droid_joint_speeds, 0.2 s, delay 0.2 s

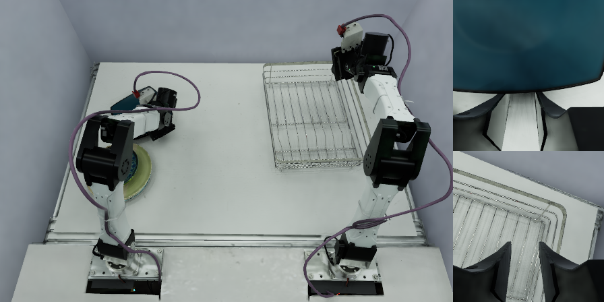R joints -7 117 101 -16 -16 -22, 584 -336 197, 84 18 -52, 31 -93 18, 32. L joints -12 117 72 -20 -26 -43, 440 265 18, 48 35 -81, 59 -81 1, 30. Camera -164 16 962, 49 1 -87, 1 -100 0

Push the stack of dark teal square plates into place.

[-0.10, 0.30, 0.45, -0.21, 0.03, 0.18, 0.63, 0.05, 0.03, 0.03, 0.03, 0.02, 0.03, 0.65]
